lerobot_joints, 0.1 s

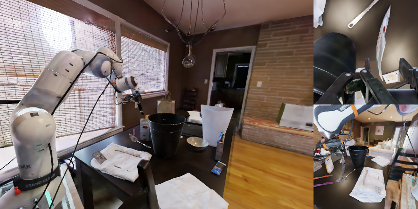R joints 5 32 23 -88 -37 112 80, 668 202 250, 16 -33 -93, 63 76 -16, 50. Camera 8 -625 549, 69 69 -20, 71 -70 3
{"j1.pos": 5.2, "j2.pos": 31.6, "j3.pos": 23.3, "j4.pos": -87.8, "j5.pos": -36.8, "j6.pos": 112.3, "j7.pos": 79.6, "grip.pos": 56}

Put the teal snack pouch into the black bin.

{"j1.pos": 5.0, "j2.pos": 30.2, "j3.pos": 23.3, "j4.pos": -89.8, "j5.pos": -36.8, "j6.pos": 112.9, "j7.pos": 81.6, "grip.pos": 56}
